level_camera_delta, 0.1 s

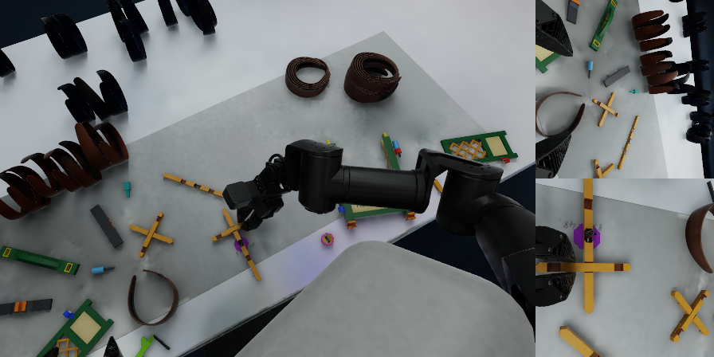R -68 851 216, -44 87 -24, -47 0 88, 11. L -328 647 -49, -14 59 80, 98 0 18, 92. Camera 872, 0 93 38, 100 0 0

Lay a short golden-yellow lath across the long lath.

R500502499500500500489
